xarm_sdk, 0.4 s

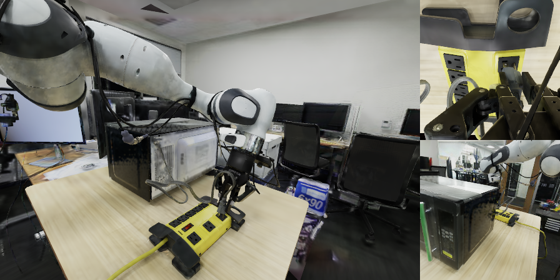R 609 -320 80, -34 10 -93, -8 -99 -8, 24. Camera 224 -530 380, 79 57 -24, 59 -80 5
arm.set_servo_cartesian([609.1, -320.1, 80.3, -174.9, 20.3, -2.8])
arm.set_gripper_position(226)

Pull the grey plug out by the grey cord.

arm.set_servo_cartesian([611.4, -318.8, 69.0, -174.9, 20.2, -3.0])
arm.set_gripper_position(3)
